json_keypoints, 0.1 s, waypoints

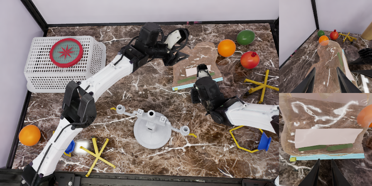R 397 -175 30, 76 11 -65, 17 -99 2, 27. L 501 -107 125, 26 -87 -41, -96 -30 1, 51. Camera -6 -5 850, 41 8 -91, 4 -100 -7
{"right": {"points": [306.9, -188.3, 107.5, 393.6, -151.4, 29.5, 401.4, -198.1, 30.6]}, "left": {"points": [469.4, -2.4, 174.1, 467.5, -117.7, 125.6, 534.9, -96.9, 124.7]}}

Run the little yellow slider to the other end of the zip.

{"right": {"points": [260.6, -118.1, 118.6, 344.9, -78.8, 39.3, 353.6, -124.9, 39.6]}, "left": {"points": [467.0, -1.2, 152.5, 465.4, -113.4, 97.1, 532.0, -90.8, 94.4]}}
